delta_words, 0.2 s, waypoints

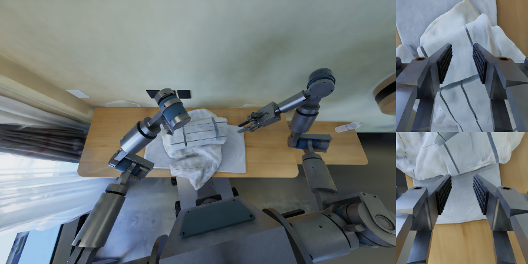R 249 636 216, -41 91 -7, 21 17 96, 32. L -147 639 209, -15 99 5, 21 -2 98, 31. Camera 874, 0 96 29, 100 0 0

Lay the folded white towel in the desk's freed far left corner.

R right 0 tipaway 0 open 1 L right 1 down 3 ccw 1 close 1
